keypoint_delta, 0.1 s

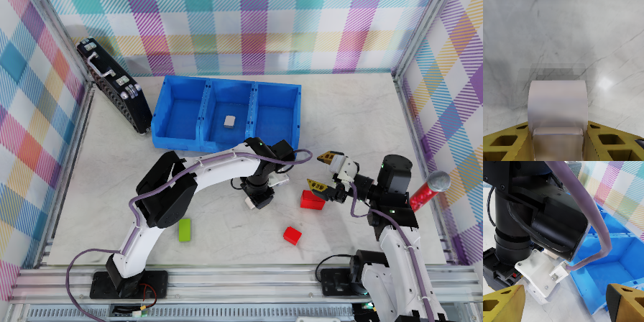R 170 742 396, -83 21 53, 46 -28 84, 59. L 23 922 403, -1 100 -1, 55 0 -84, 31. Camera 950, -2 87 50, 100 2 0

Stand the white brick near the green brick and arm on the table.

R500500500502499504498501496 L508498500484500530518500477
